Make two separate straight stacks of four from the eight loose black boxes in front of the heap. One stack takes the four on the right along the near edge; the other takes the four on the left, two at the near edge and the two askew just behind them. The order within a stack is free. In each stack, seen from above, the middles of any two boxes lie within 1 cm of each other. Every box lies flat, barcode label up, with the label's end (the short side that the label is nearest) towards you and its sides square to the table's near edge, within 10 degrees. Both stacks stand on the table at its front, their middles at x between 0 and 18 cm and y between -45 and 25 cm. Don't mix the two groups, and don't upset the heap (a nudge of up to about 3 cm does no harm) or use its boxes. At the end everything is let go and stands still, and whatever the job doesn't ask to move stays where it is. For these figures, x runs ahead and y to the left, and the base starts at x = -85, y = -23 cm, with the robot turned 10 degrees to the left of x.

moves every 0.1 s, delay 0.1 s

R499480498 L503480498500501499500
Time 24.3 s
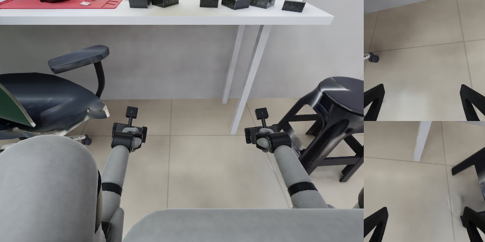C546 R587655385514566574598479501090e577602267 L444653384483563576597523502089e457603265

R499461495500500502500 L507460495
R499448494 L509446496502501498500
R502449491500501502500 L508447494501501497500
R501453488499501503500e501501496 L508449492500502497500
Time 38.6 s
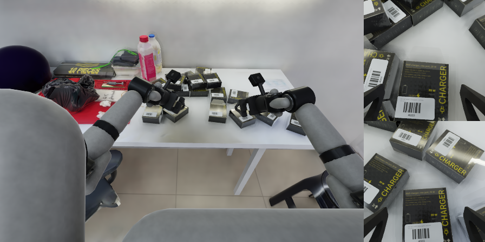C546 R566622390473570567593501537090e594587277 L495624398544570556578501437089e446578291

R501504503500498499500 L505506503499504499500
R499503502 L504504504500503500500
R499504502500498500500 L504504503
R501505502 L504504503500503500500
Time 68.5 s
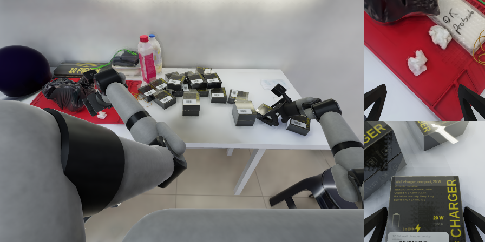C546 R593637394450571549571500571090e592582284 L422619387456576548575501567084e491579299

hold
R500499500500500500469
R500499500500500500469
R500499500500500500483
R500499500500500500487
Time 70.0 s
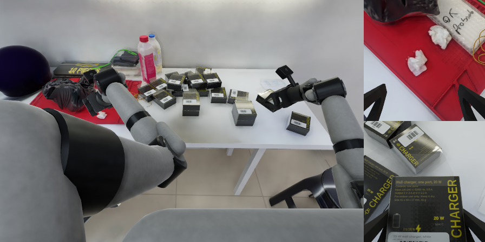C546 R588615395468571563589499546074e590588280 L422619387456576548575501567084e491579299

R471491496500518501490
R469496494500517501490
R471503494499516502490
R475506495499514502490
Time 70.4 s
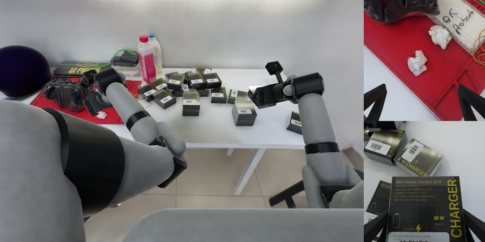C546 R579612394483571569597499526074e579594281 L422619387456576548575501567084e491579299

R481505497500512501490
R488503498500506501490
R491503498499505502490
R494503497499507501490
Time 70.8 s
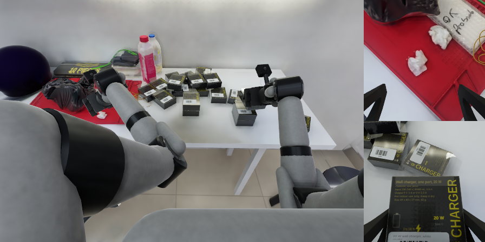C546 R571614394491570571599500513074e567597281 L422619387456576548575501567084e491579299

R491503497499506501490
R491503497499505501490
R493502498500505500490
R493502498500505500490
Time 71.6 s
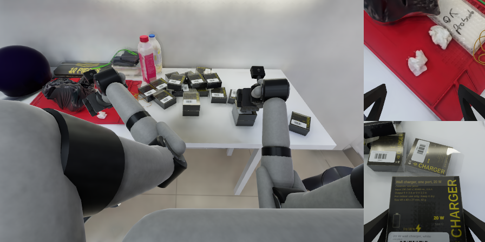C546 R566616393500570571600501500074e556599282 L422619387456576548575501567084e491579299

hold
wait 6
R501502500
R501505500
R501506499
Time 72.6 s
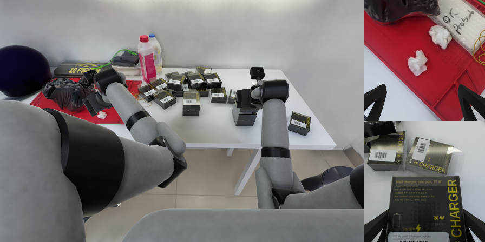C546 R566616393500570571600501500074e556599281 L422619387456576548575501567084e491579299

R502507499
R502509499
R501508499
R500505499
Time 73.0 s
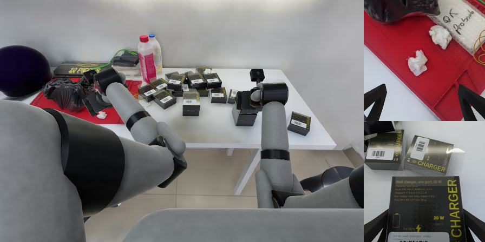C546 R567618392500570572600500500074e555600280 L422619387456576548575501567084e491579299

hold
hold
hold
R500500500499500500518
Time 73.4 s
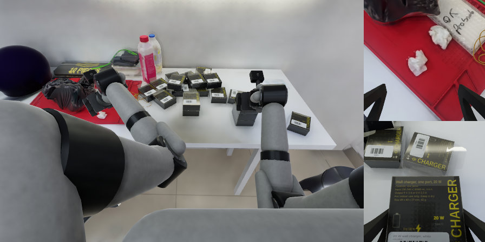C546 R567619392500570571600500500074e555600280 L422619387456576548575501567084e491579299

R500500500499500500518
R500500500500500500514
hold
hold
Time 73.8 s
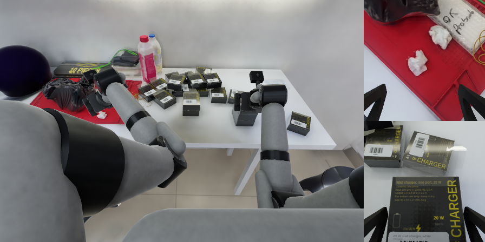C546 R567620392500570571600500499090e556600280 L422619387456576548575501567084e491579299

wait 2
R500481500
R500463500
R514464500501503500500
R527478498501505500500
R535495492498507500500
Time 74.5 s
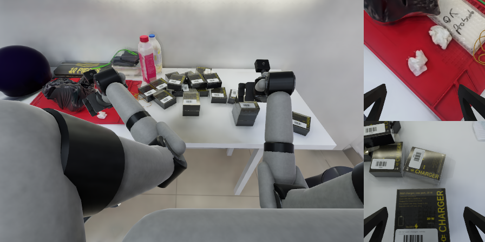C546 R570608393503569572600500496090e557597283 L422619387456576548575501567084e491579299

R534500491498508500500
R532496493500508500500
R533494493500508500500
R533497493500508499500
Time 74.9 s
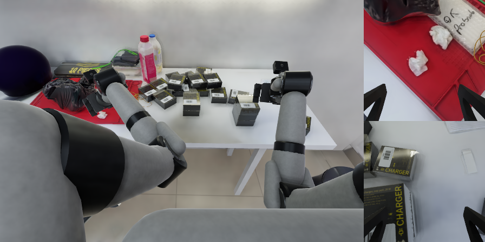C546 R585609389511571570599501484090e559597283 L422619387456576548575501567084e491579299

R535501493500508499500
R534504494499507500500
R532509495499507500500
R531512496500508499500
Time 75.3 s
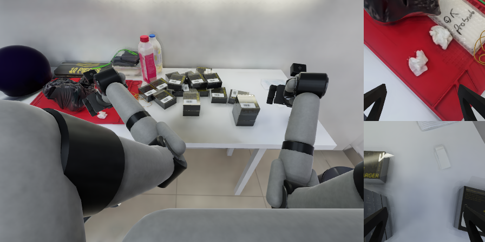C546 R599610386519571568596501473090e560597284 L422619387456576548575501567084e491579299

R529515495500508499500
R527518495500508500500
R525518495500507500500
R523517495500507500500
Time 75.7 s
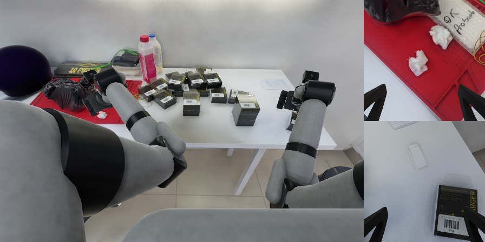C546 R613618384528571565592500460090e559596284 L422619387456576548575501567084e491579299

R514509499500504500500
R510506500500503500500
R511504501501503500500
R511505500501504500500
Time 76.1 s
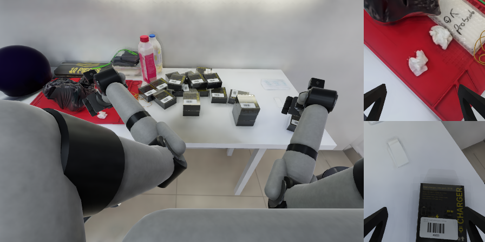C546 R619622383532571563589499455090e559596285 L422619387456576548575501567084e491579299

R508505500
R504503501501501500500
R505501501501501500500
R505502501500502500500
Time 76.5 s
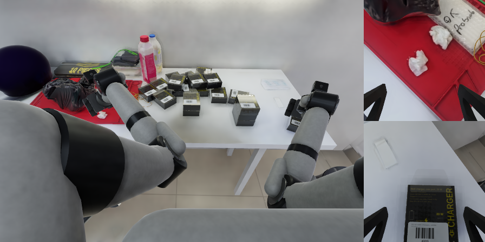C546 R623625382535571561588499452090e559595286 L422619387456576548575501567084e491579299

R504502501
R504501502501501501500
R503500502
R501499502
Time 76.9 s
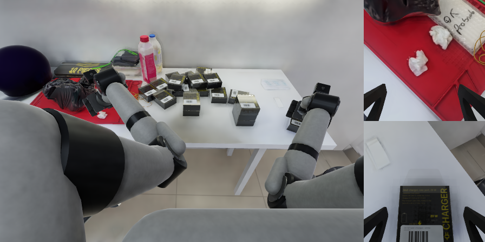C546 R625627381536571560586499450090e559595286 L422619387456576548575501567084e491579299

R498497503
R498497502
R499497502
R498498502
R499497502
R500497501
R500498501
hold
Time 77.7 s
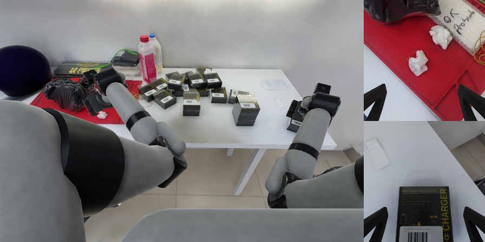C546 R625627381536571561586500450090e559595287 L422619387456576548575501567084e491579299

R499504501
R498509501501500499500
R498515500
R498518498
R499518496
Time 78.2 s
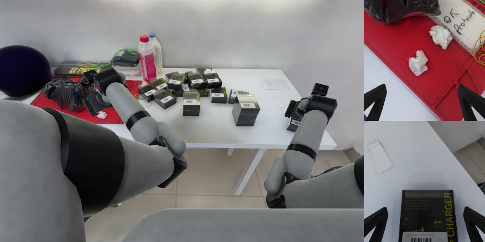C546 R624629383536569562587499450090e558595287 L422619387456576548575501567084e491579299

R501514496
R501512497
R500511497
R500511497
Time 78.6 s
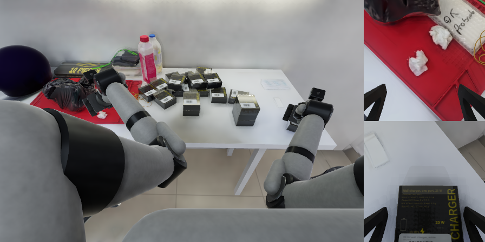C546 R625633383536569562587499450090e558595286 L422619387456576548575501567084e491579299

R500512497
R501510496
R500506496
R500504497
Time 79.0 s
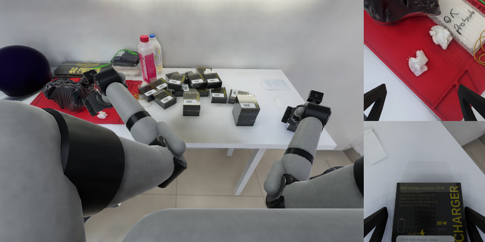C546 R625635383536570562587499450090e558595286 L422619387456576548575501567084e491579299

R500504497
R500503497
R500503497
R500503498
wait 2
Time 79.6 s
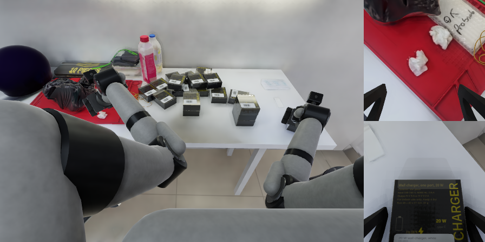C546 R625636382536570562586499450090e558595286 L422619387456576548575501567084e491579299

hold
hold
R500499500500500500469
R500499500500500500469
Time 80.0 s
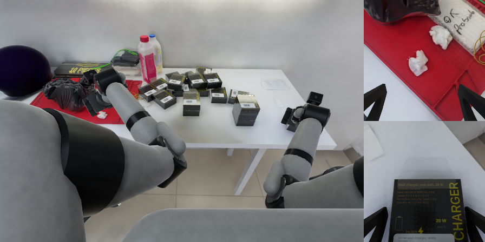C546 R625636382536570562586499450083e558595286 L422619387456576548575501567084e491579299

R500499500500500500483
R500499500500500500487
R500499500500500500487
R500499500500500500487
R500478500
R500457500
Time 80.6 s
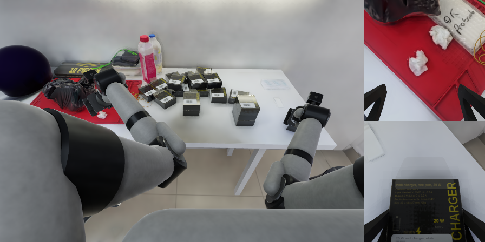C546 R624636381536571560586500449073e558595286 L422619387456576548575501567084e491579299

R483452506501495499490
R465458513501489499490
R457468510500487500490
R462475503498488500490
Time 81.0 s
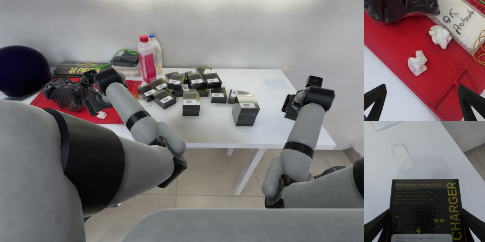C546 R614619385529570566591501458073e557596286 L422619387456576548575501567084e491579299

R468477503499490499490
R470478505500491498490
R474481504500492499490
R472487504499492499490
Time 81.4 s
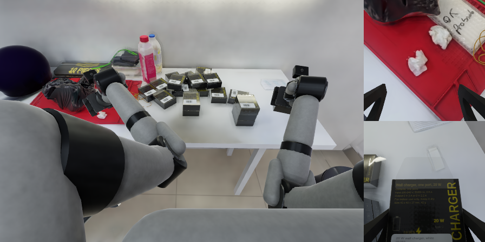C546 R599611387520570569596501471073e559597284 L422619387456576548575501567084e491579299

R469490505499492499490
R467491506500491499490
R469494505500492500490
R470497505500492500490
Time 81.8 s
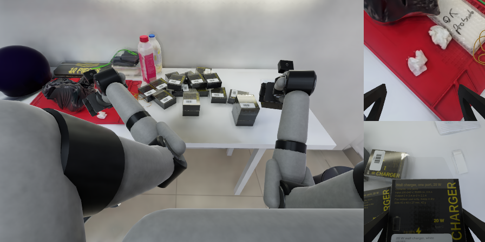C546 R586608390512570570598500483073e559597284 L422619387456576548575501567084e491579299

R471499504499493500490
R480499502499495500490
R484499502500496500490
R485499502500496500490
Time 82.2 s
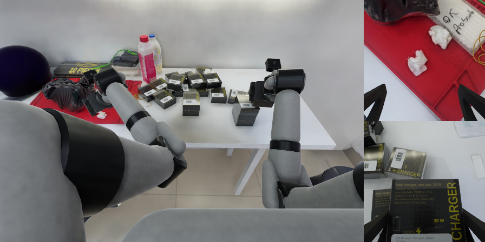C546 R577608391507570571600499491073e558597284 L422619387456576548575501567084e491579299

R485499502500496500490
R488498502500497500490
R489498502500497500490
R490498502
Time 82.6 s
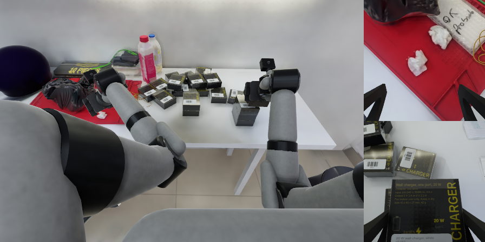C546 R572608392505570571600499495073e558597284 L422619387456576548575501567084e491579299

R490498502500497500490
R490498502500497500490
R491498502
R494497502
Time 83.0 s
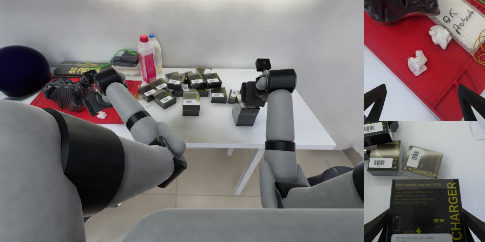C546 R569608392502570571600499497073e557597284 L422619387456576548575501567084e491579299

R496497502
R497497502
R498496502
R498495502
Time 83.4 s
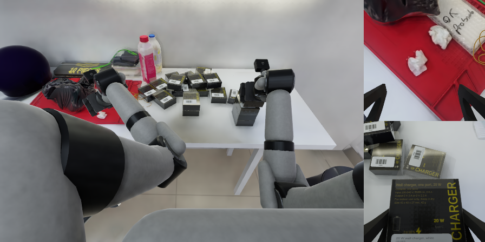C546 R568609392502571571600500498073e557597284 L422619387456576548575501567084e491579299

R498495502
R499496501
R500497501
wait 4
R500502500
R500505500
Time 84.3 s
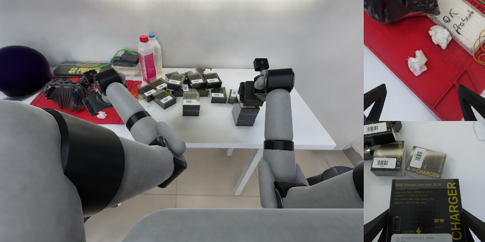C546 R568608393502570571600499498073e557597284 L422619387456576548575501567084e491579299

R499506499
R499509498
R499511498
R499510498
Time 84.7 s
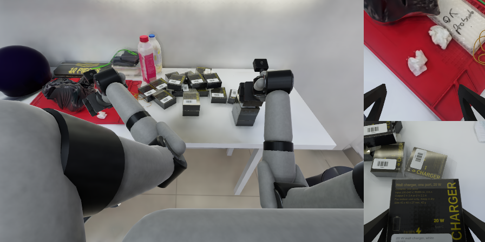C546 R567609393501570572600499499073e557597284 L422619387456576548575501567084e491579299

R500506498
R500503498
R500502499
R500502499
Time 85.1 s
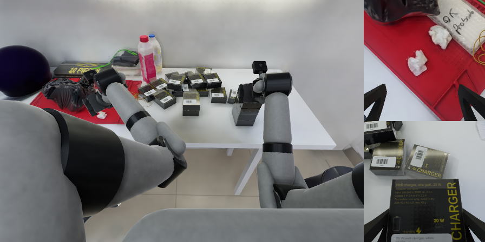C546 R567611393501570572600500499073e556598283 L422619387456576548575501567084e491579299

R500502499
R501502499
hold
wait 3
R500500500500499500518
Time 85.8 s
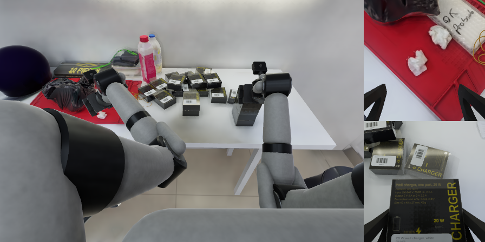C546 R567611393501570571600500499073e556598283 L422619387456576548575501567084e491579299

R500500500500499500518
R500499499500500500514
hold
hold
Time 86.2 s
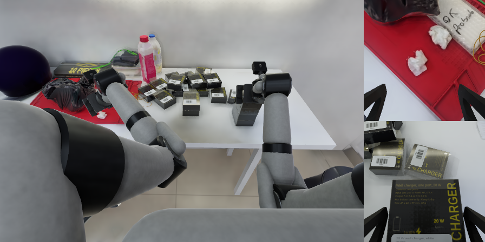C546 R567611393501570571600500499090e557597284 L422619387456576548575501567084e491579299

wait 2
R500484500
R500467500
R520454502
R538452504
R533473501
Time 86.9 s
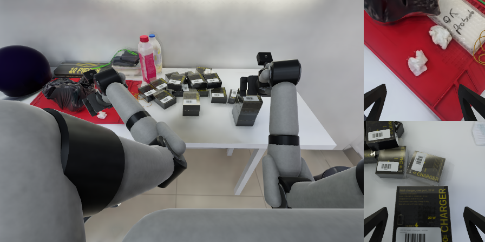C546 R571601393500570571600501499090e560595286 L422619387456576548575501567084e491579299

R511489500
R495499500
R497500500
R497499500
